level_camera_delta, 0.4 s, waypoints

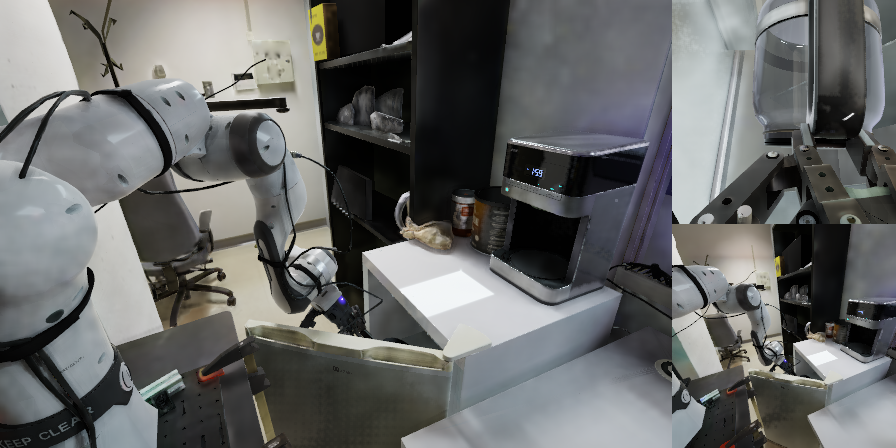R 43 695 718, 62 75 -22, 31 2 95, 30. Camera 528, -3 41 91, 100 7 0

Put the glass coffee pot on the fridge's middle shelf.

R534520520500498497470
